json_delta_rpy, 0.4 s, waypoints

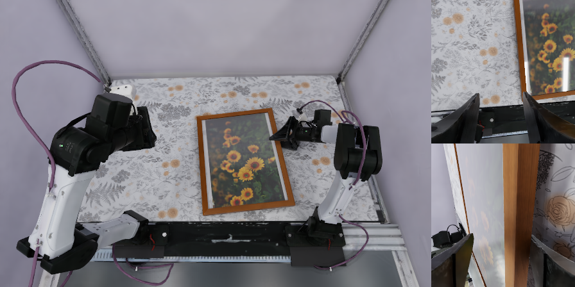R 368 -205 44, 35 82 -46, 2 -50 -87, 65. L 199 230 361, 70 -10 -71, 1 -99 16, 52. Camera -158 19 959, 49 2 -87, 1 -100 -2

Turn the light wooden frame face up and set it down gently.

{"right": {"position": {"x": -0.2, "y": 1.4, "z": 2.9}, "rotation": {"roll": 0.6, "pitch": -0.5, "yaw": 0.4}}, "left": {"position": {"x": 0.1, "y": 0.0, "z": 0.1}, "rotation": {"roll": -0.1, "pitch": -0.1, "yaw": 0.0}, "grip": 0.60}}
